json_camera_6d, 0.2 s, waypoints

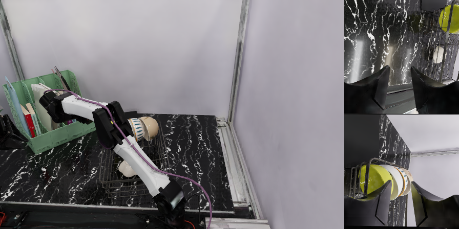R -322 -12 1097, 40 -18 90, 41 -84 -36, 36. L -570 104 948, 38 24 89, 76 -63 -15, 39. Camera 732, 0 -88 -48
{"right": {"position": [-0.322, -0.012, 1.097], "rotation": [-0.818, -0.513, 0.259, 0.413, -0.838, -0.356], "gripper": 0.036}, "left": {"position": [-0.570, 0.104, 0.948], "rotation": [-0.529, -0.735, 0.424, 0.758, -0.634, -0.153], "gripper": 0.039}}

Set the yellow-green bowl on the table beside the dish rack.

{"right": {"position": [-0.321, 0.017, 1.105], "rotation": [-0.853, -0.405, 0.328, 0.313, -0.901, -0.299], "gripper": 0.037}, "left": {"position": [-0.570, 0.104, 0.948], "rotation": [-0.529, -0.735, 0.424, 0.758, -0.634, -0.153], "gripper": 0.039}}
